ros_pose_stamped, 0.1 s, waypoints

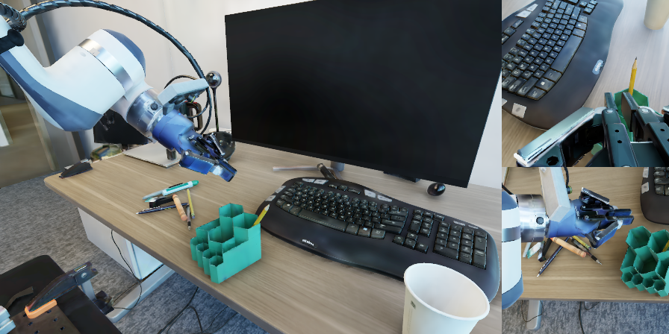R 607 27 170, 33 -72 -61, -90 -43 2, 14. Camera 258 -332 388, 70 60 -38, 64 -77 -4
pose: {position: {x: 0.6067, y: 0.0269, z: 0.1703}, orientation: {x: 0.761, y: -0.476, z: 0.368, w: 0.242}}
gripper: {position: 0.0138}

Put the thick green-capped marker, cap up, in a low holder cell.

pose: {position: {x: 0.6319, y: 0.0902, z: 0.1664}, orientation: {x: 0.835, y: -0.419, z: 0.299, w: 0.197}}
gripper: {position: 0.0135}
